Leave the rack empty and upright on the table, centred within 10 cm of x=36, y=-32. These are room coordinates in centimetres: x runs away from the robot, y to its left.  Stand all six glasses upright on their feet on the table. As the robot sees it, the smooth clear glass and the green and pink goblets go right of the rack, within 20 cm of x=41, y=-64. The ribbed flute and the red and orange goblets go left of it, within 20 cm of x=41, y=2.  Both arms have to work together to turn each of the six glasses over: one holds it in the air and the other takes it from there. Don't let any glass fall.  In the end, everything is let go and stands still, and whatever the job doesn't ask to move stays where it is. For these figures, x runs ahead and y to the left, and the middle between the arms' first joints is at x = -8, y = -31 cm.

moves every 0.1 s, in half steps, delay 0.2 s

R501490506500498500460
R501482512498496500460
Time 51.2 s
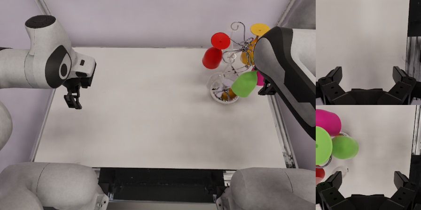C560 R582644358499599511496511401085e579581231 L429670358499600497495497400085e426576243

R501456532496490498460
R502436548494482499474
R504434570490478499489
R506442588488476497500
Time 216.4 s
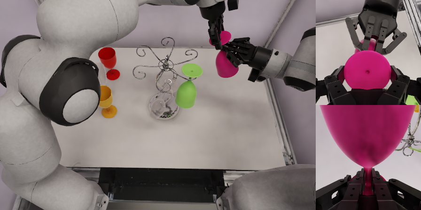C560 R556640397411498545455509411009e590569276 L555637397539592490476499403073e450580314

hold
hold
hold
hold
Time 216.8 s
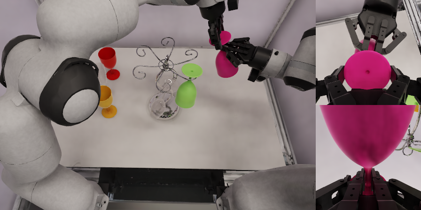C560 R556640397410497544456509411009e590569277 L555637397539592490476499403073e450580314

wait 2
L500500498500502500514
L500500498500502500512
L500500498500502500512
L500498498500500500507
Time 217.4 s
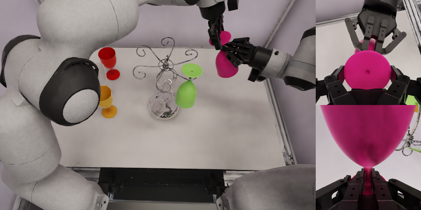C560 R556640397410498544456509411009e590569277 L555637397539592490476499403075e450580314

hold
R494500499
R494500499
R494500499
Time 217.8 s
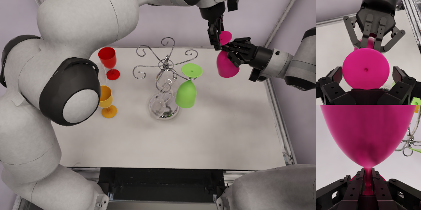C560 R556641397410498544456509411009e590569277 L555637397539592489476499403085e450580314

R494500499
R494500499
R496500498
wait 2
L494486501
L488474503
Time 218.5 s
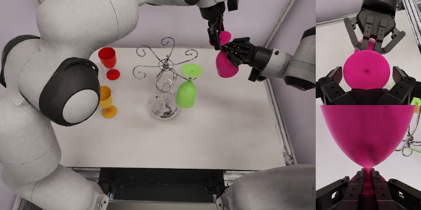C560 R556641397410498544456509410009e590569277 L555637397539592490476499403085e450580314

R508504497494502503491 L476454500500510502500
R515506493488504505491 L464438501502520502500
R535516485473506511491 L462450498504536504500
R552522477459508516491 L465470495506546503500
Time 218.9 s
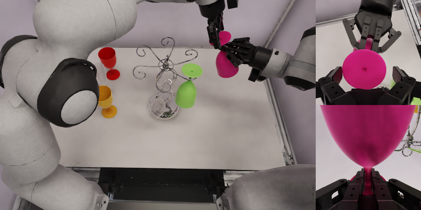C560 R556641397410498544456508411009e590569277 L553634396538592489474499404085e450579313

R553526487442512525491 L471492491508552503500
R548526498431516534491 L479506490506554503500
R533524513423520539491 L483512488506554503500
R520524524419520542491 L485510487506556503500
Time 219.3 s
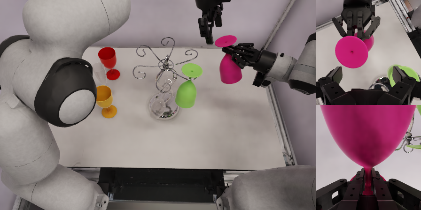C560 R562645397412501548452484414009e590569277 L547628393532593484453501411085e449579313

R515522533418524544491 L485510491506556503500
R509522537418524546491 L485510493506556503500
R508524541420524546491 L488510495506556503500
R508526545420524546491 L488512495506556503500
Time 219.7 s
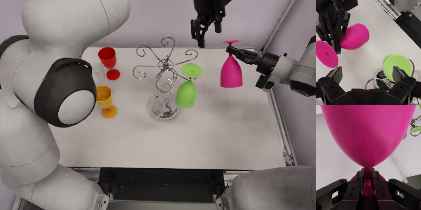C560 R567649400417506556452441435009e590569277 L543629389524595479431502428085e449579313

R511532551420526548491 L489512495506556501500
R511536559420526550491 L489512495504556502500
R512540565422528551491 L488512495504556502500
R515546571424530551491 L486512495504556504500
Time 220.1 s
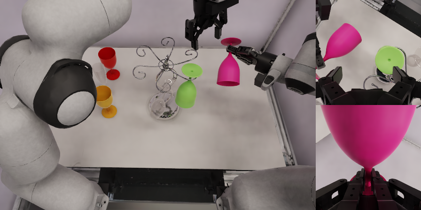C560 R569653404422513562464411473009e589569278 L540630385515596478414502450085e449579312

R517552577426532551491 L488512495504558504500
R517554579429534553491 L487510493506558503500
R517556581429536553491 L487510493506556503500
R519558581429536553491 L485510491506556503500
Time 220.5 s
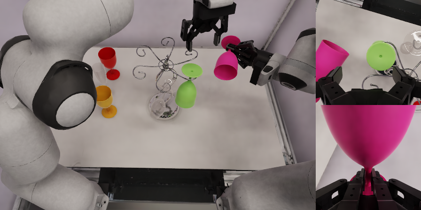C560 R571659412428518567489402515009e588569285 L537632382505597478403500476085e450579312

R520560583429536555491 L481512488504556504500
R520560583431538555491 L478514484504556504500
R519572579431540555491 L476532480506552503500
R517584573433540554491 L474550476506548503500
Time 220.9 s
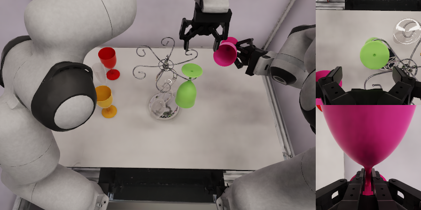C560 R574668421435526571521415549009e585571296 L535632380498598480400498504085e450578311

R514606563435542554491 L478558480506532503500
R513624553439542554491 L483558486504520502500
R510642543442544551491 L488542495504510500500
R509654535446544549491 L490524503504506498500
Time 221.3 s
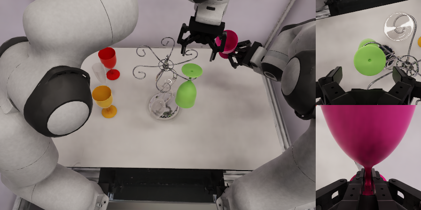C560 R576680429441533573553447567009e583575308 L532638376491598482403496524085e449577308

R509654531452542547491 L493510507504504498500
R511648529456538542491 L495504509504504498500
R515630529469530531491 L497502508504504498500
R515614529480522522491 L497504508504504498500
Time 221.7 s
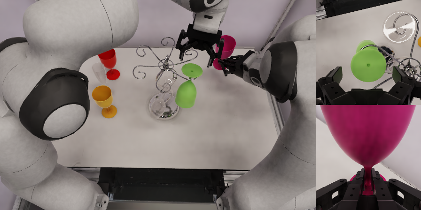C560 R576703431447540574575483563009e579583322 L531642375490598483404495526085e448576307

R515584527491514513491e526556560 L499504506
R512558525497508508491e532544543 L498504504
R512526525503506506491
R516504525504506502491
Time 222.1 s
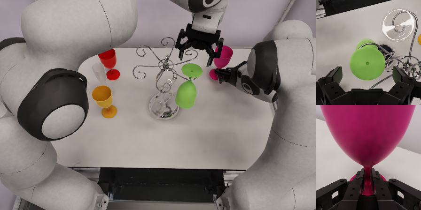C560 R576722432449545573582499557009e579592333 L531642376491598484404495527085e448576307

R512492521506504499491
R508490519506502497491
R505490516506502497491
R505492516
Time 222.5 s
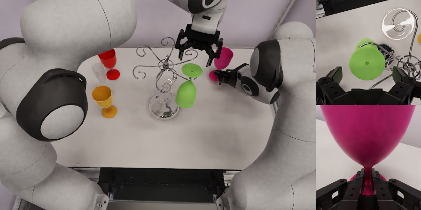C560 R577725433449544574583502556009e582595336 L531642376491598484404495527085e448576306

R507494511
R505496508
R504500504
hold
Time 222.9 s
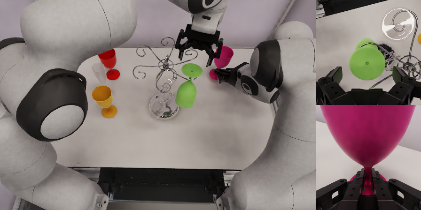C560 R577724434450543575583500555009e582595336 L531642376491598484404495528085e448576306

hold
hold
hold
hold
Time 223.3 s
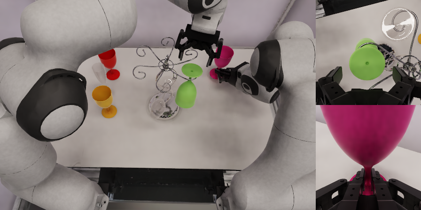C560 R578723435450543575583500555009e582595336 L531642376491598484404495528085e448576306

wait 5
R500504500 L500508498500500498500
R500508500 L500518498
R498516500 L498530496498500496500
R498520500 L495540492
R498518500e523512508 L495534490
R500518502e529512509 L495530486
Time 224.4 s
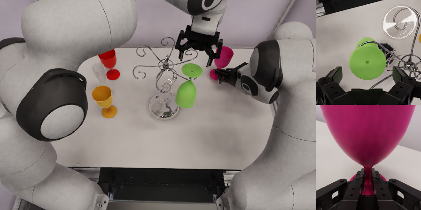C560 R578725435451543575584499555009e583596336 L531644377491599485404496527085e448576306

R502518502 L497526486496500496500
R506516501 L497520486496500496500
R504516500 L497520486496500496500
R500514500 L497520486495500494500
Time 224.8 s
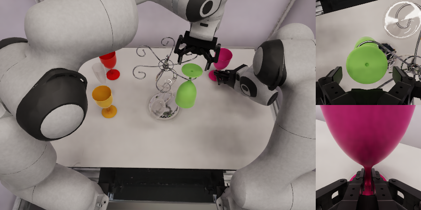C560 R578728435450542576584500555009e586597338 L530649377491598485404496527085e447576306

R498512500e518506502 L499520484495500494500
R498512498e522506502 L499518484495500494500
R500512498 L499514484
R502512496 L501508484
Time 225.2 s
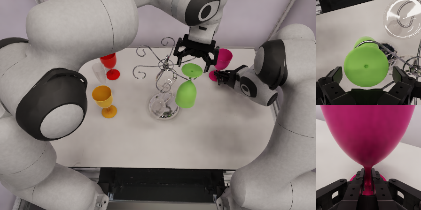C560 R578729435451542576584500555009e587598338 L530652377491598485404496528085e447576306

R502512496 L501504486
R499512494 L501502486
R499512494 L501502486
R499512494 L501502486
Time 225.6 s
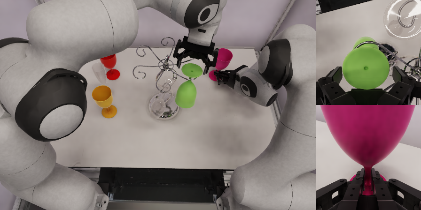C560 R578728435451541577584500554009e589598338 L530653376491598485404496528085e447576306

R499512494 L499502490
R499512494 L497500494
R499512494
R499512494
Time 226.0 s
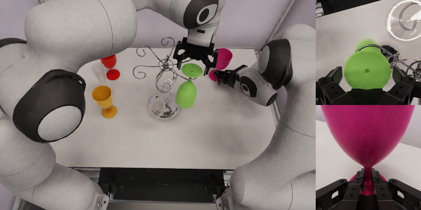C560 R578729436451542577584500554009e589598338 L530653375493598483404498528085e447575305

R499512494
R499512494
R499512494
R499512494496498498537 L502502500500500500460
R499512494496498498537 L502502500500500500460
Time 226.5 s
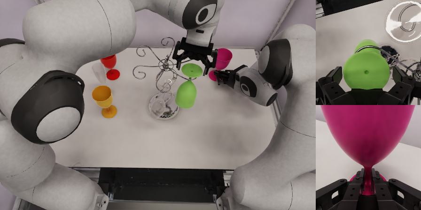C560 R578729436451542577584500554009e589598338 L529653375494598483404499527085e446575305

R499510494496498498537 L502502500500500500460
R498504496498498500527 L502502500500500502460
R498496498500496500514 L502502500500500502460
R498492500 L502502500500500502460
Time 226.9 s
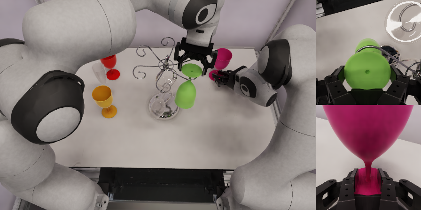C560 R578731435451543576584500554039e589599339 L530653375494598483404499527072e446575305

R498490502
R500490500
R500492498
R500494498
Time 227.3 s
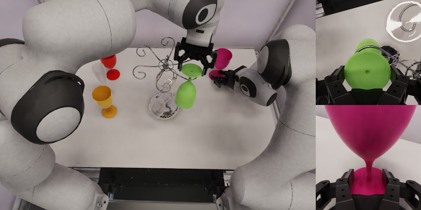C560 R578731435450544575583499555046e589599339 L530653375494598483404499527072e446575305

R502494498
R502494498
R502494498
R502494498
R502494498
R505490489 L500494502
R510484481 L500486500
R523474462 L502474498498494500490
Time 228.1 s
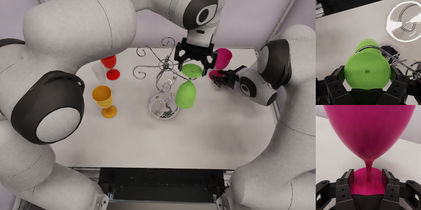C560 R578731435450544575583500555046e589599339 L530653374493598483404498528072e446575305

R533464443 L504462498498492498490
R536444434510496495500e525444443 L508456499500482498490
R534426433515490489500e524436434 L510454497500476498490
R525414443524482480500 L510460495498470498490
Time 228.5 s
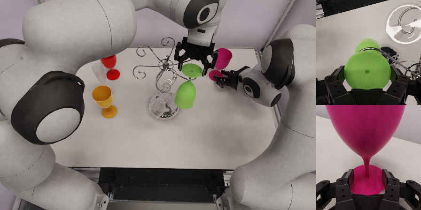C560 R581729432450544575583500556046e591597336 L530652374493598483404497526072e447575305

R512408455530478473500 L509466491498468498490
R501412464531476471500 L507472489496468498490
R495424470530478473500 L507476487496470496490
R496440474524482478500 L505478488496474496490
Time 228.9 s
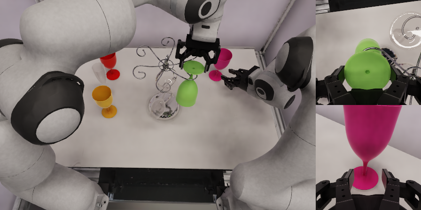C560 R587718425448541575578487562046e593589328 L531648374494598483401496514072e447575304

R500454476520484480500 L503478488498478496490
R502462478518486482500 L501480488498480496490
R502468480517488484500 L501480488498482496490
R502472482515490487500 L499480486498484496490
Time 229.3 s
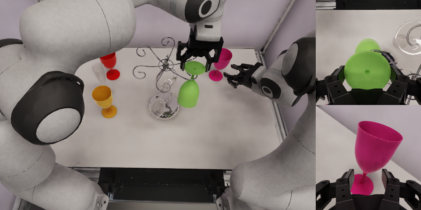C560 R587709423445539574569472566046e593584322 L531648373495598481400495503072e447575304

R500476482513492489500 L499480486498486496490
R499480484511494491500 L499480488500488496490
R499480484511494491500 L497480486500486496490
R499478484511492491500 L497482484500484496490
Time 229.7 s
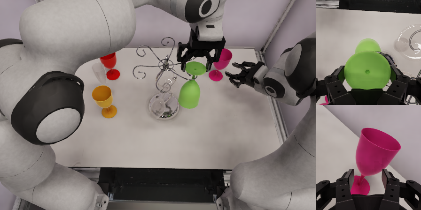C560 R587705422444538573565465568046e593582320 L532648372496598480400495497072e447575304

R501480486511494491500 L497482484500484496490
R501484488509496493500 L495484486500488496490
R501490488508498495500 L493486487500492496490
R499494488506498497500 L493486489500494496490
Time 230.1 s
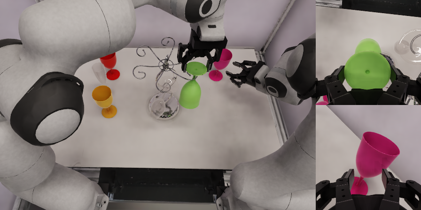C560 R587703422443537573562461568046e592581318 L532647372496598480400495492072e447575304

R497494488506498497500 L493486489500494496490
R499496488506498497500 L493486489500494496490
R499496490 L493486491
R499496494 L495490492
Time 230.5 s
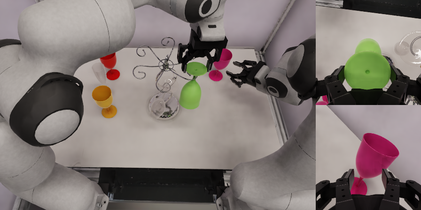C560 R587703421443537573561459568046e592581318 L532647371497598480401495491072e446574303

R500496498 L498496496
hold
L504506504
L505506506
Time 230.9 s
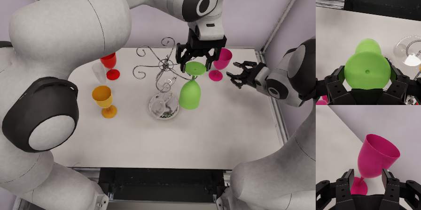C560 R587702420442536573560458568046e592580317 L531645370498598480401496489072e445573301

L505504506
L504502504
L504500504
L504500504
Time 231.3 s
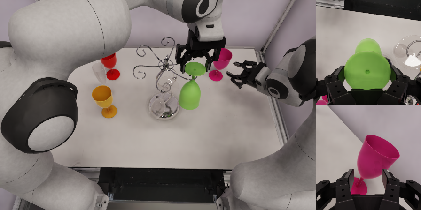C560 R587702420442536573560458568046e592580317 L531645370498598480401496489072e445573301

L504500504
L504500504
L504500504
L504500504
L504500504
L504500504
L504500504
L504498502
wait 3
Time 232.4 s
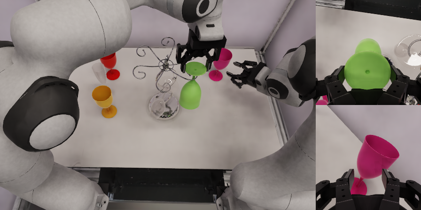C560 R587702420443536574560458568046e592580317 L532646371499598480401496489072e445573301

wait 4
L496500498
R498496498504498496500 L494500497
R496490496507496493500 L491500495
R493474489519490484500 L487500491
R488458481528486477500 L483500488
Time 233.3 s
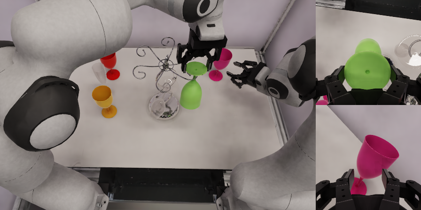C560 R587702420443536574560457568046e592580316 L532645370499598480401496489072e445574302

R486444475536482473500 L479500486
R487430469539482470500 L474500484
R489422465541482470500 L468500485
R490420461541482470500 L464498485
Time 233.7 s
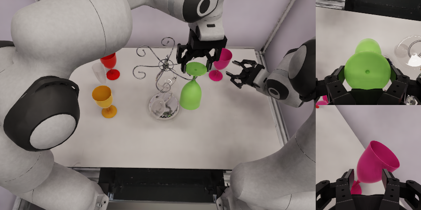C560 R585699419441533574549442565046e592579315 L532645370498598479401496489072e445574302

R488420459541480470500 L467498487
R488424457539480468500 L471496487
R488426455539478468500 L475496486
R488428455539476468500 L477498488
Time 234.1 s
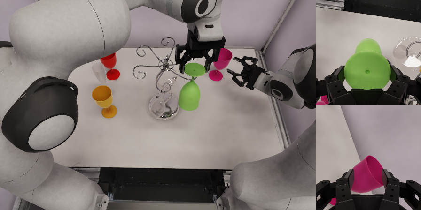C560 R584690417439526575533422554046e591576309 L531646370498598479401496488072e445573301

R488428455539476468500 L477498488
R488430455539476466500 L479498492
R488430455539478466500 L484500495
R488430453539478466500 L492500499
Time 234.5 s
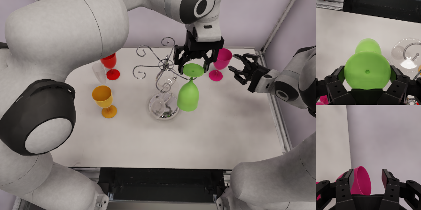C560 R581681413435521573515409539046e590573302 L529645368498598479401495488072e444573299

R488430453539478468500
R487430451539476468500 L504504502
R489432451539476468500 L506504501
R490432453541478466500 L506502503
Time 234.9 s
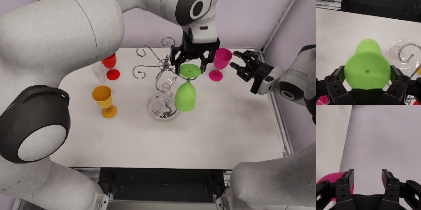C560 R579673410431517571496402520046e589571296 L527645368498598480401496489072e443572296

R490434453539478466500 L506500503
R490440453535480469500 L506500503
R492452459528484475500 L506500503
R494458460524486480500 L506500503
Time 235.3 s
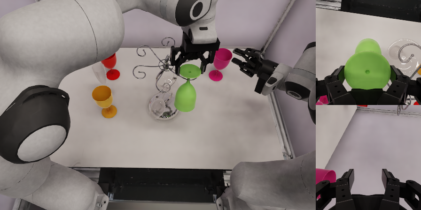C560 R577664407427514567479402498046e587570289 L527645368498598480401496489072e443572296

R495466462520486482500 L506500501
R497470464516488482500 L504500502
R497472466515488485500 L504500502
R497474468513490487500 L504500502
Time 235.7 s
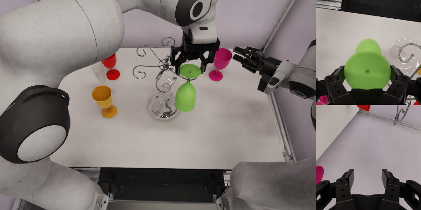C560 R576659404424513564471406484046e586569285 L527645368498598480401496489072e443572296

R499474468513490487500 L504500502
R499476468513490487500 L504500502
R501480468511492489500 L504500502
R501484470507494491500 L504500502
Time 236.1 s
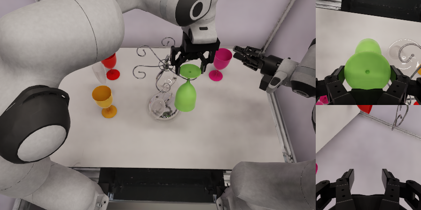C560 R575656403423513562466409476046e586569283 L527645368498598480401496489072e443572296

R501488472503494494500
R502492474501494494500
R504492476500496496500
R504492476
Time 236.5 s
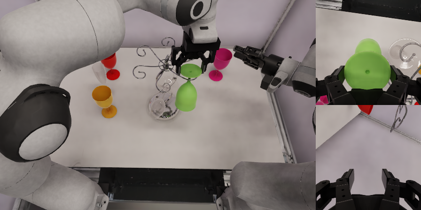C560 R575654402422512561464411472046e585568281 L527645368499598480401496489072e443572297

R504492476
R504492480
R503492486
R499496492
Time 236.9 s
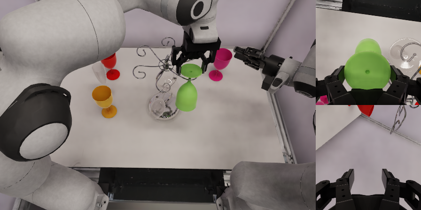C560 R575654401422513561463412472046e585568280 L528645368499598480401497489072e443572297

hold
hold
R498502504
R500502504
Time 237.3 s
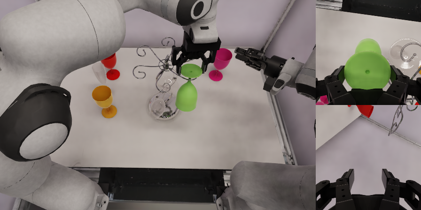C560 R575653399421513560463412471046e584568278 L528645368499598480401496489072e443572297

R500502504
R500502504
R500502504
R500502504
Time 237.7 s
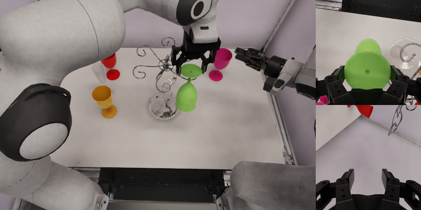C560 R575653399421514560463411472046e584568278 L527645368499598480401496489072e443572297

R500502504
R500502504
R500502504
R500502504
R500502504
R500502504
R500502504
R500502504
R500502504 L494498503
R500504504 L488498505
R498504504 L481496514
R498504502 L476494520
R498504502 L473494529
R498504502 L471496531
R498502502 L476498526
L478500524
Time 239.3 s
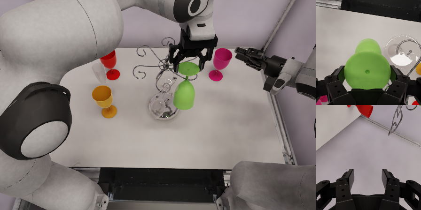C560 R575653399421514560463411472046e585568278 L525645370499598480401496487072e443572298

L480500524
L482502524
L482502524
L484502524
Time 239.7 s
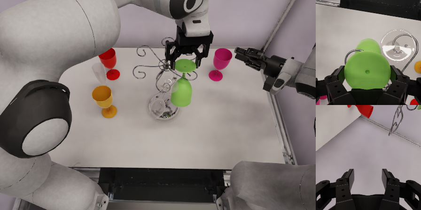C560 R575653399421514560463411472046e585568278 L523644373499598480401496487072e442572298

L484502526
L486504523
L490504519
L493506515
